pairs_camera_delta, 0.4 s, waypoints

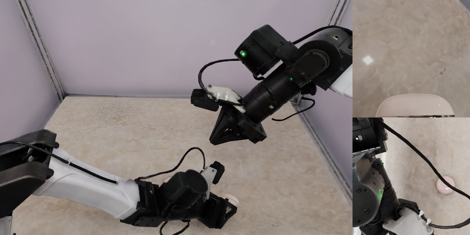R 84 44 472, -62 62 49, 0 -62 79, 0. L 127 231 598, 80 19 56, 56 9 -83, 53. Camera 657, 0 -75 -66

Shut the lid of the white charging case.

R: position x=-1 y=+2 z=-2 rotation rx=-0.8 ry=-0.3 rz=-0.3 | L: position x=-63 y=+19 z=+28 rotation rx=+0.1 ry=-37.7 rz=-2.7 grip=-11
